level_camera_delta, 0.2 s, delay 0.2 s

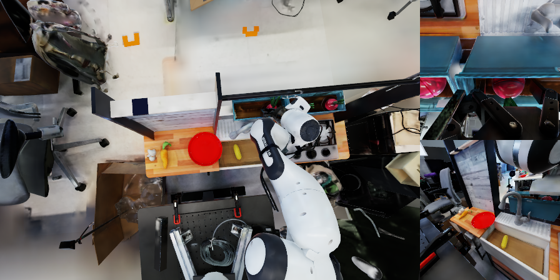R 299 890 231, -4 89 45, -100 0 -10, 73. Camera 1143, 0 100 9, 100 0 0

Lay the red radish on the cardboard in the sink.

R501500499500501500499
